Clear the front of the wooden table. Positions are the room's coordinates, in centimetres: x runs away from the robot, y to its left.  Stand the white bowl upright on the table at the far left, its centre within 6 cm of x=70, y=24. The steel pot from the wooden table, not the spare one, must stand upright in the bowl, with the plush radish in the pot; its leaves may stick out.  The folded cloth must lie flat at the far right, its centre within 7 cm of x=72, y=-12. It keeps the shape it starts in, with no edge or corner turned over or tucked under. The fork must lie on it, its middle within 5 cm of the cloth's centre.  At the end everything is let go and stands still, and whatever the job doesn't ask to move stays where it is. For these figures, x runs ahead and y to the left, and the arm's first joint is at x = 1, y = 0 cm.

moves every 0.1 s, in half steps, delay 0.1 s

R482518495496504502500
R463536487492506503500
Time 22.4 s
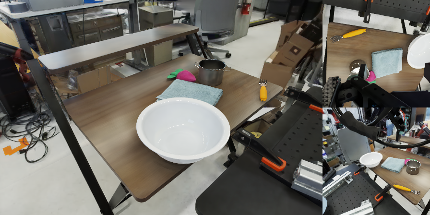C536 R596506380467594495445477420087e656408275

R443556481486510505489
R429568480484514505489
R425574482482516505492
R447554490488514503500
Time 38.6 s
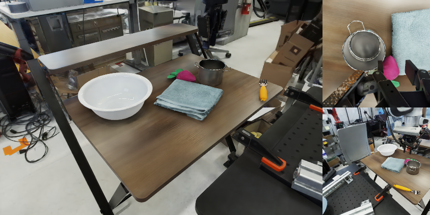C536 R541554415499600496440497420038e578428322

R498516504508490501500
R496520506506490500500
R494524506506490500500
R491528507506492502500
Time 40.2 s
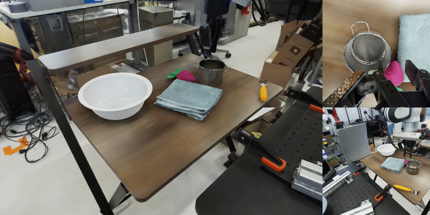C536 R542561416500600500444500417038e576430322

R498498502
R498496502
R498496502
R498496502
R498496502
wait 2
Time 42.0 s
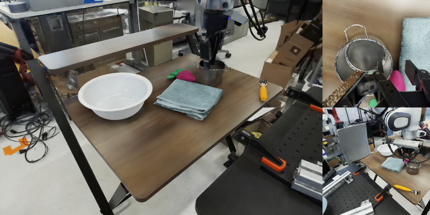C536 R543572414500600498446499416038e573435326

R497534512
R497530510
R497528510
R497526508
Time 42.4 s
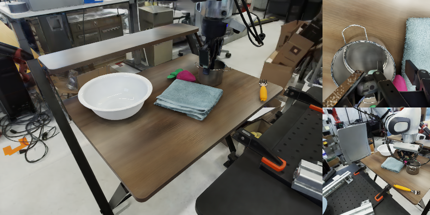C536 R543576414500600498447499415038e572438328

R497526508
R497522508
R499518508
R499512510
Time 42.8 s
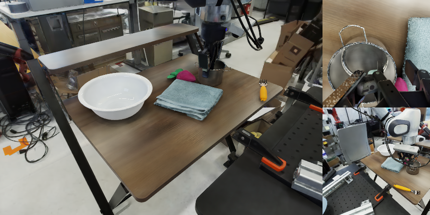C536 R543579414500600498447499415038e571440328

R499508508504500500461
R497506508504500500461
R497506508504500500465
R500506506504498500474
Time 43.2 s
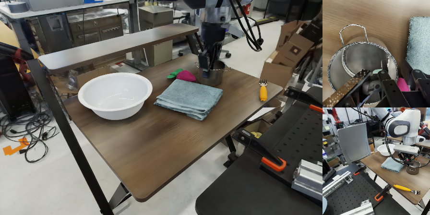C536 R542579415500600499447499415021e571440329

R500506504502498500483
R500504502502500500492
R502504496
R504504496
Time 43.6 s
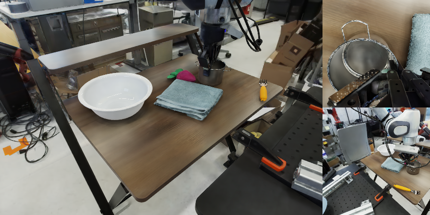C536 R542579416500600501447500415003e571440329

R504504496
R504504496
R504504496
R504504496
R504504496
R504504496
R504504496
R504504496
R504504496
R504504496
R504504496
R504504496
R504504496
R504476496
R504448496
R500400494
R497354492
R468332467
R471364460
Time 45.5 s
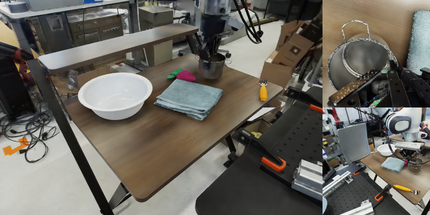C536 R541571419499600502448502415003e572437327

R457376440494502500497
R451414432494504496497
R443436429496504494497
R435452429496504494497
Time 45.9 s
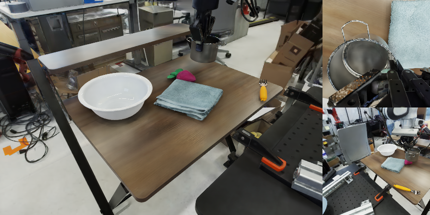C536 R532556414497600501448500414003e576429321

R452462444498504494497
R452464450498504494497
R448464454498504494497
R436462451498504496497
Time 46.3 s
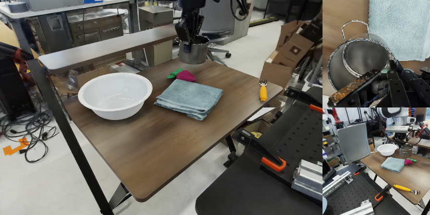C536 R522554405498600501449500414003e575428316

R447466460498504496497
R443468457498504494497
R439470457498504494497
R431470454499504492497
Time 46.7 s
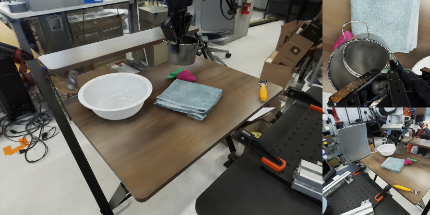C536 R511551398497600500448498414003e573428313

R445474464501504492497
R441478463501504492497
R439478463503504492497
R429478460503504492497
